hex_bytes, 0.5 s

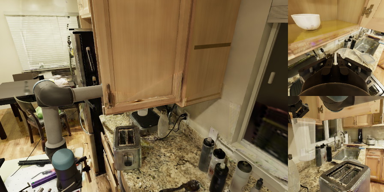R -1 458 1091, 85 48 -24, -26 -2 -97, 8. Camera 919, 0 42 91, 100 0 0

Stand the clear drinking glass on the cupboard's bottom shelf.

D8A85271DB1572B638FF5
